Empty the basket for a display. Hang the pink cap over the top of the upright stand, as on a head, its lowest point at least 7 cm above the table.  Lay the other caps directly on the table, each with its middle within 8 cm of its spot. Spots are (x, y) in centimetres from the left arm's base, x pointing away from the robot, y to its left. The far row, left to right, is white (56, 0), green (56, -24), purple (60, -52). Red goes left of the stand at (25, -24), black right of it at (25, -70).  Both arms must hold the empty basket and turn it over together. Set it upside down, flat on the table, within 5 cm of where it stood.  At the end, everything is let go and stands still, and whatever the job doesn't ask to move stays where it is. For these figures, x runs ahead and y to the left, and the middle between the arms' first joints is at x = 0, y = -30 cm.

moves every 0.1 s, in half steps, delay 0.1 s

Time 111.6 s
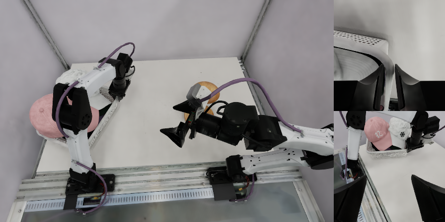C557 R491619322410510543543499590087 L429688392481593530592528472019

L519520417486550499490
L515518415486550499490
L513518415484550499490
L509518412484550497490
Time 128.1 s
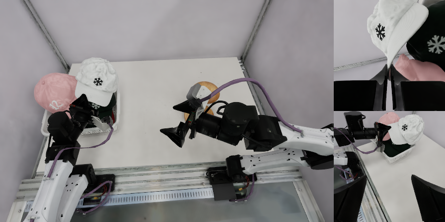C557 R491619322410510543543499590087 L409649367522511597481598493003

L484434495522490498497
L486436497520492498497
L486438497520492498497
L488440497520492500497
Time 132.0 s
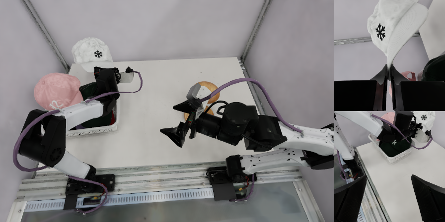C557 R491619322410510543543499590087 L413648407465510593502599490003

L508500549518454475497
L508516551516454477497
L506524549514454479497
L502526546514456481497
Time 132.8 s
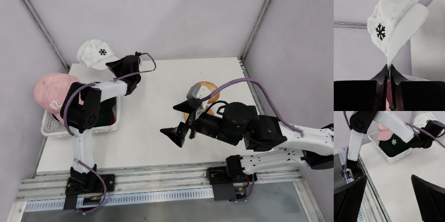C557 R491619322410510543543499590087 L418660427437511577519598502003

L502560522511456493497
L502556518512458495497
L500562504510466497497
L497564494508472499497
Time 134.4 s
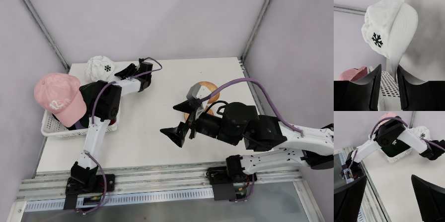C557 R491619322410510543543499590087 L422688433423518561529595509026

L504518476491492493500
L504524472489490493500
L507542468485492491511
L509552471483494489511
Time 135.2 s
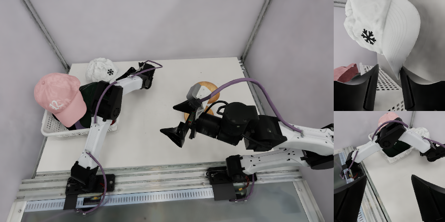C557 R491619322410510543543499590087 L423696429423531556539592503037

L503518488491496491500
L501520486491496493500
L499520486489496493500
L499522486489496493500
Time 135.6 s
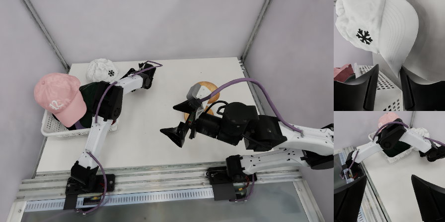C557 R491619322410510543543499590087 L424699428425538555545589500037

L497518488490496495500
L497510488492496499500
L495504490494498501500
L495498492
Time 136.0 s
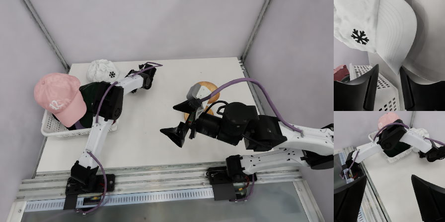C557 R491619322410510543543499590087 L425702427427542554548587497037

L495496494
L495496494497496506500
L493494493497496506500
L493494493497496506500
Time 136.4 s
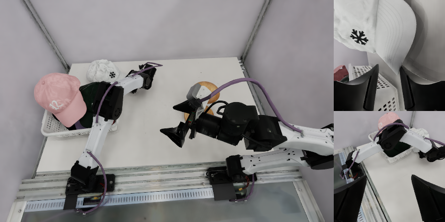C557 R491619322410510543543499590087 L425702427427543553549587496037

L493494493497496506500
L493494493497496506500
L492494495499496506500
L492494495499496506500
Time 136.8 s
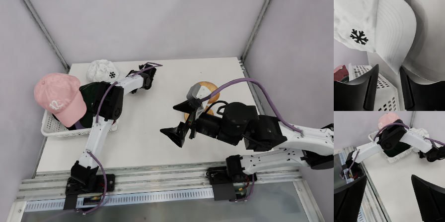C557 R491619322410510543543499590087 L425702427427543553549587496037

L494494496
L494494496
L494494496
L492494495499496506500
L492494495499496506500
L492494495499496506500
L494494496
L494494496499496506500
L494494496
L492492495
L492492495
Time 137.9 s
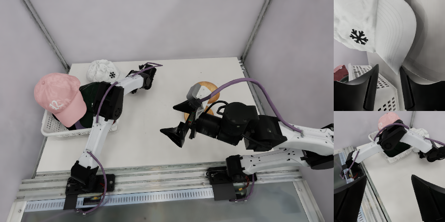C557 R491619322410510543543499590087 L425702427427543553549587496037

L492492495
L492492495
L492492495
L513490483496498500500
L533490471491498493500
L545466462489498491500
L560448453487500487500
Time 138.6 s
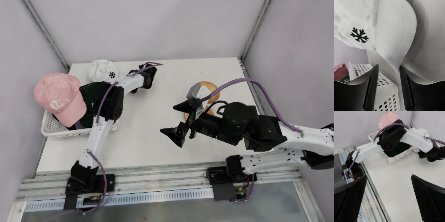C557 R491619322410510543543499590087 L427701426427545552550586496037

L543416445487498493500
L521392442488496499500
L490378427492494505500
L473370411495492510500
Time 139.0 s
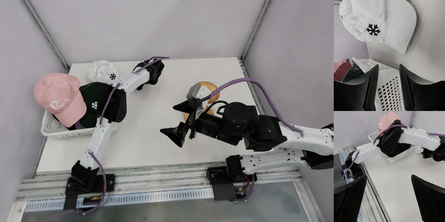C557 R491619322410510543543499590087 L436690421430549552555583494037

L455360396499492512500
L461378420505492510500
L459378418509494513500
L457388414511494515500
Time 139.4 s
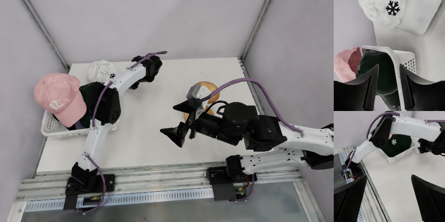C557 R491619322410510543543499590087 L432675410428549549554584494037

L447394391506494519500
L445396391508494519500
L447400397515492517500
L448416401515492517500
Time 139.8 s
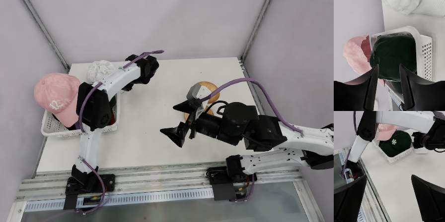C557 R491619322410510543543499590087 L427664397425546548551586497037

L448444401510492519500
L448462399508492519500
L449468397508494519500
L460468426509496515500
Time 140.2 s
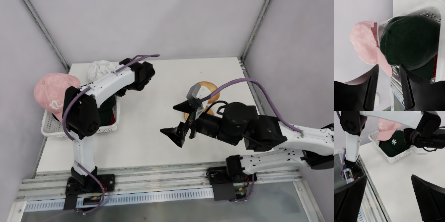C557 R491619322410510543543499590087 L420658382421540547547588503037

L460476426511496515500
L458484424513496515500
L450496407510496519500
L460488430509496517500
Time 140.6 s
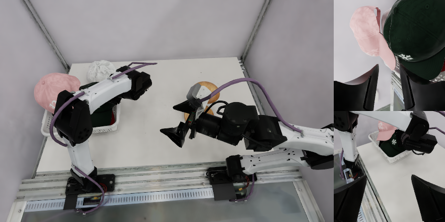C557 R491619322410510543543499590087 L416660372419536546543590506037

L460486432513498515500
L456490432513498515500
L447502413510500519500
L459492434509500517500
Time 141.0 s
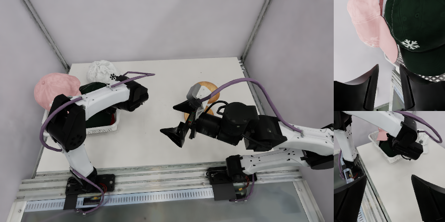C557 R491619322410510543543499590087 L412662363417532545541591510037

L459490442511502515500
L460492448513502515500
L453496442509504517500
L458492446509504517500
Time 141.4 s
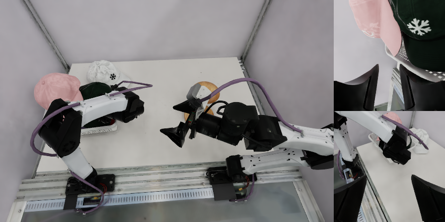C557 R491619322410510543543499590087 L407665354415528545537592514037

L467488461507506515500
L474492476505506514500
L479496486503506512500
L481498492501504512500
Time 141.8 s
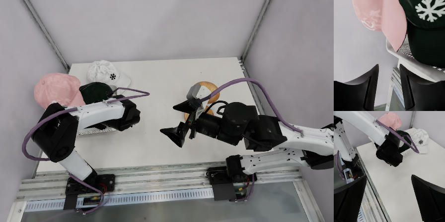C557 R491619322410510543543499590087 L403666349414524546536592518037

L480500494499506512500
L482502496501506510500
L482504496499506510500
L482504498499506510500
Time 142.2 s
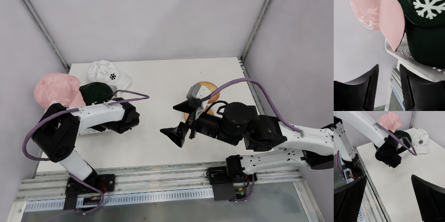C557 R491619322410510543543499590087 L402669348415523547535592519037

L484498499497504512500
L484492497497504512500
L484486497497504512500
L484486497495504512500
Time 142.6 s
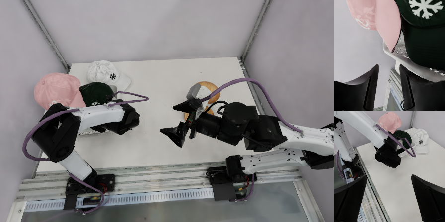C557 R491619322410510543543499590087 L402670349415523547536591520037

L484486497495504512500
L484486495495504512500
L482484494495504514500
L482484494495504514500
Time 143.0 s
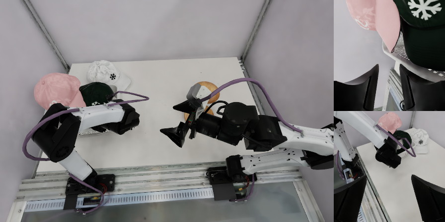C557 R491619322410510543543499590087 L402671349415523547536591520037

L482484494495504514500
L483484492495504514500
L483484492495504514500
L483484492493504511500
L485484493495502512500
L484484495495502512500
L485484493495502512500
